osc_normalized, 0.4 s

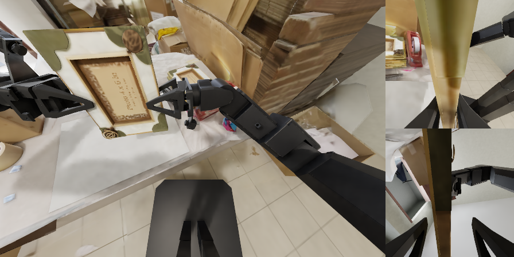R 413 116 244, -16 99 1, -93 -15 34, 59. L 398 259 250, 6 -97 -25, -93 -14 34, 20. Base. Camera 217 24 438, 50 -1 -86, 0 -100 2

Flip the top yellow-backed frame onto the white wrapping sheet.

[0.003, 0.041, 0.000, -0.004, 0.010, -0.010, 0.68, -0.009, -0.001, -0.001, 0.000, 0.002, -0.005, 0.88, 0.000, 0.000, 0.000]
